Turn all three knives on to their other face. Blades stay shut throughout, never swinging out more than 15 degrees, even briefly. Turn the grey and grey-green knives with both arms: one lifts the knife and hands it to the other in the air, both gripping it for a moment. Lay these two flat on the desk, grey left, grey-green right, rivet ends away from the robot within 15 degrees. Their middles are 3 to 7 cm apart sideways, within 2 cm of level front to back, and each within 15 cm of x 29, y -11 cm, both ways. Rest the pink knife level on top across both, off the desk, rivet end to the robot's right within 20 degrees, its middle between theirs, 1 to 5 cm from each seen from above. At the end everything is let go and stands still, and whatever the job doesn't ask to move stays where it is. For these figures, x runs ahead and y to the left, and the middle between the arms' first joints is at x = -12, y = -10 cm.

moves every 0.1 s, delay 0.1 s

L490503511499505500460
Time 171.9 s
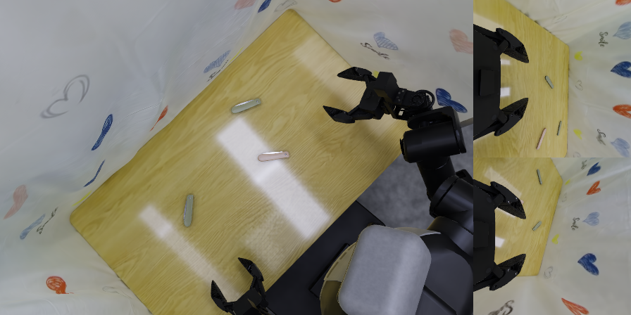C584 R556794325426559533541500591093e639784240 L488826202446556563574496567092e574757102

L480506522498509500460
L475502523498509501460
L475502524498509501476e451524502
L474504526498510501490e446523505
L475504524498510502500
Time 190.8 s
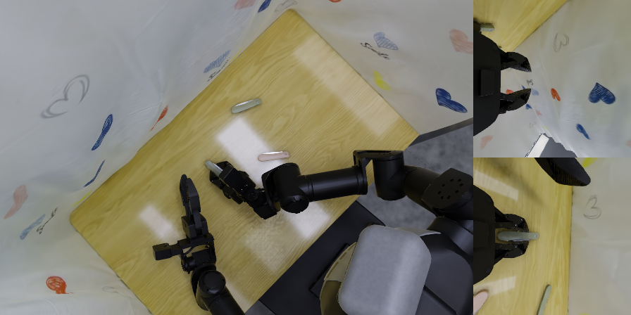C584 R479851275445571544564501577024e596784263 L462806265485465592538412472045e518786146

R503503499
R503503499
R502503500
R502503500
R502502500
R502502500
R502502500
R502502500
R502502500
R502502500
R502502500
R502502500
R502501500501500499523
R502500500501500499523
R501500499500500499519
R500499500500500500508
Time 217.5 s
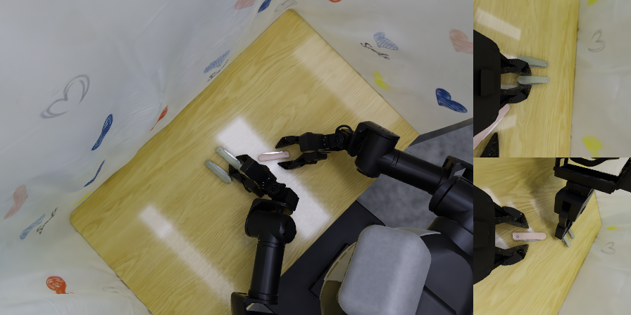C584 R528851285431572491486500599045e646781253 L494850280445570545564500577025e516784168

R500500500500500500461 L500497500500500500516
R500500500500500500471 L500497500500501500513
R501501500500500500484 L500499500500501500505
R501501500500500500484
R501501500499500500484
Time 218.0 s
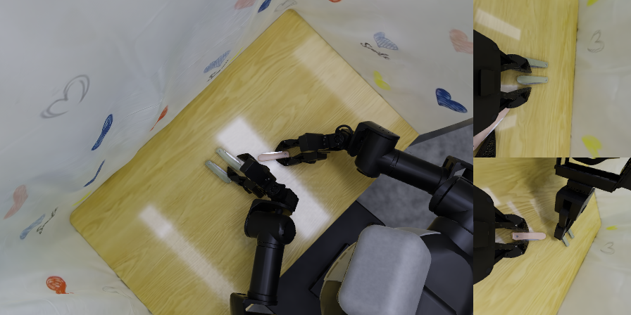C584 R528851286431572491486499599023e646781253 L494849280445570546564500577039e515784168

hold
hold
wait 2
R499483499503499502490 L506484495
R498465499506498504490 L511469490
R494465498511496508490 L508468491502505495500
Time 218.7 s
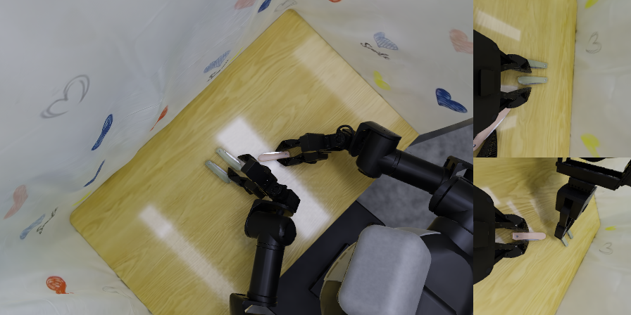C584 R528847285430571491486498599023e647780253 L495845278445570545564500577039e514784166

R493476497514495511490 L502475492502509491500
R496486493514494511490 L490479491502509491500
R496488493514494510490 L489480495503509491500
R496489494514495510490 L488483494503509491500
R495488494514494511490 L488484495502509491500
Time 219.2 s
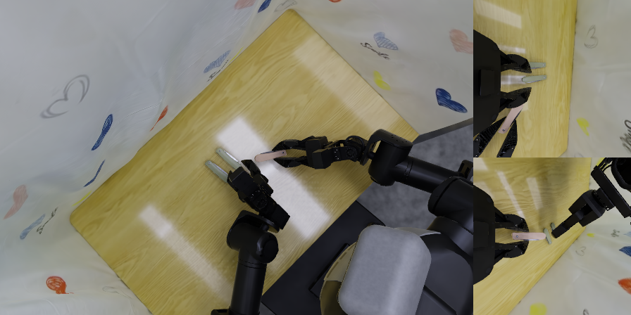C584 R524835285417556501480469593023e655776251 L497835275466576555575486565039e504780157

R496490494513494510490 L487485495502509491500
R495491495514495510490 L487485496503509491500
R494490494514495510490 L486486494502509491500
R495490493514494510490 L487487494502509491500
R494489495514494511490 L487487495502508491500
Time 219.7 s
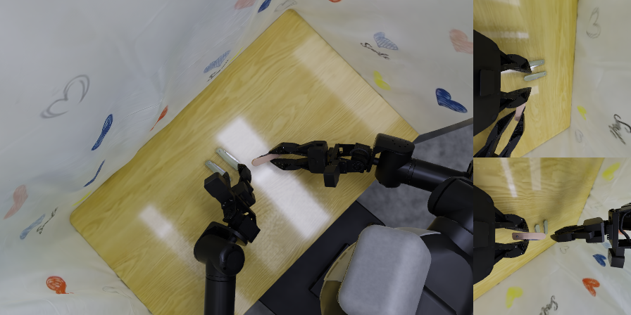C584 R521829282407537505481442579023e657774252 L494828272493578563581468549039e492773151

R493489496514494511490 L489488495502509491500
R492489496515494511490 L489487495502509491500
R492488496515494511490 L490487495501508491500
R492488496514494511490 L492487496502509491500
R492487497514495511490 L494487496502509491500
